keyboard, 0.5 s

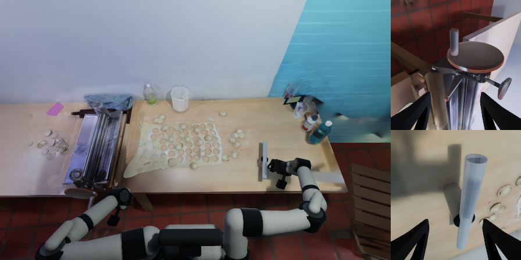R 430 1132 490, -24 91 35, -94 -30 14, 59. L -425 1080 297, -76 63 16, -64 -77 0, 54. Camera 1270, 0 84 55, 100 0 0

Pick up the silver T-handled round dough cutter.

R> a14 f23 w22 k1 e1 j2
